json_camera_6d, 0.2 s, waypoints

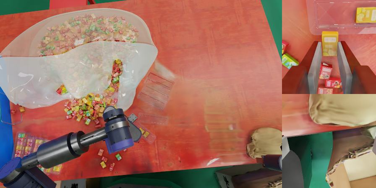R 475 240 675, 7 28 96, 100 2 -8, 90. L -55 151 807, 6 30 95, 75 61 -24, 16. Camera 853, -7 -30 -95
{"right": {"position": [0.475, 0.240, 0.675], "rotation": [0.039, -0.961, 0.275, 0.997, 0.018, -0.080], "gripper": 0.090}, "left": {"position": [-0.055, 0.151, 0.807], "rotation": [0.654, -0.733, 0.187, 0.754, 0.610, -0.244], "gripper": 0.016}}

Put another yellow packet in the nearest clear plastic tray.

{"right": {"position": [0.475, 0.241, 0.677], "rotation": [0.038, -0.960, 0.276, 0.997, 0.017, -0.080], "gripper": 0.090}, "left": {"position": [-0.021, 0.141, 0.814], "rotation": [0.642, -0.743, 0.192, 0.765, 0.600, -0.236], "gripper": 0.011}}
